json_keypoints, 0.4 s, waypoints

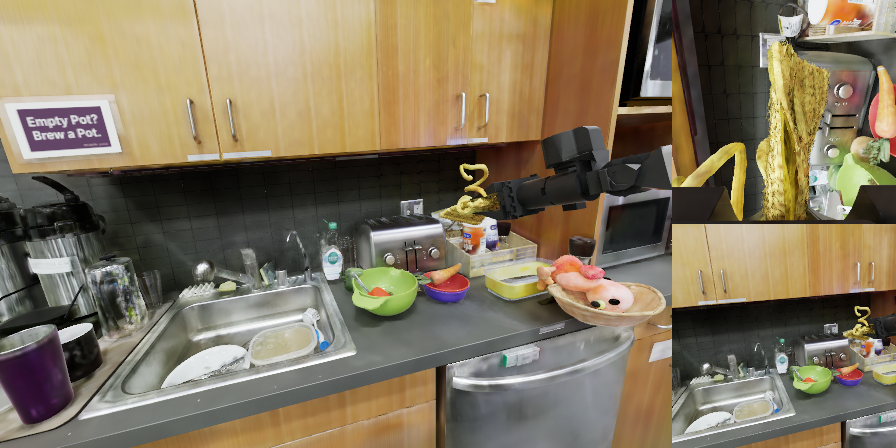R 465 93 307, 97 1 -26, -26 -4 -97, 29. Camera -22 537 409, 96 -19 -21, -21 -97 -8
{"arm": {"points": [348.6, 92.4, 338.2, 470.8, 94.0, 331.0, 458.3, 92.1, 283.9]}}

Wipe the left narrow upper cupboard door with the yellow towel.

{"arm": {"points": [340.6, 114.2, 352.2, 461.0, 114.1, 354.8, 459.8, 113.9, 334.8]}}
